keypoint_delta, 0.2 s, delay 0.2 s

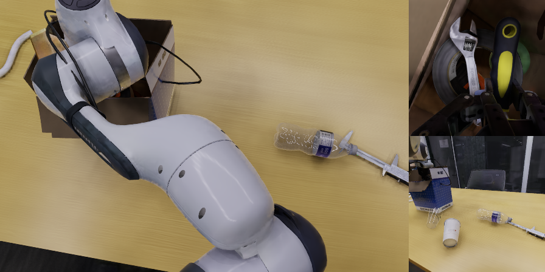R -239 832 436, -17 98 9, -39 -15 91, 27. Camera 989, 0 94 34, 100 0 0

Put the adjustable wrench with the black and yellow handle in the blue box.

R500503498490496524512504476
